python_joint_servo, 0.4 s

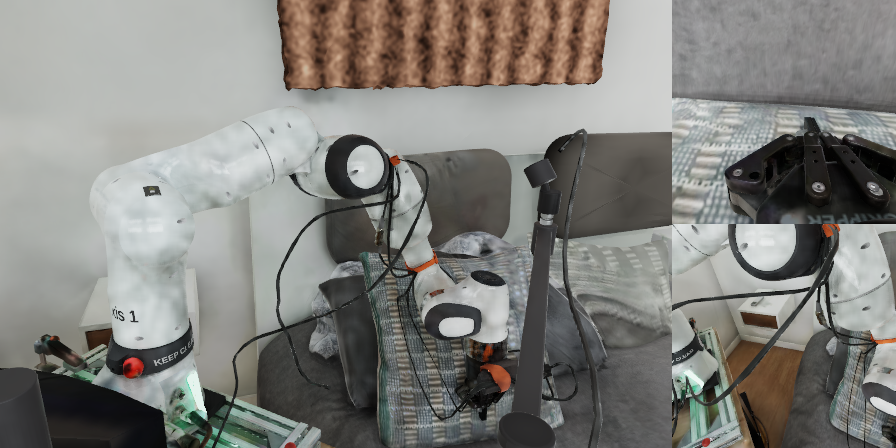R joints -29 70 -12 -87 32 159 -103, 483 -442 69, 6 -6 -100, -67 74 -9, 0. Camera -457 -546 830, 84 43 -33, 45 -89 0
arm.servo_j([-0.510, 1.219, -0.210, -1.511, 0.551, 2.776, -1.805])
arm.gripper.move(0.000)

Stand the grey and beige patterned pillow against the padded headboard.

arm.servo_j([-0.497, 1.225, -0.211, -1.502, 0.548, 2.773, -1.788])
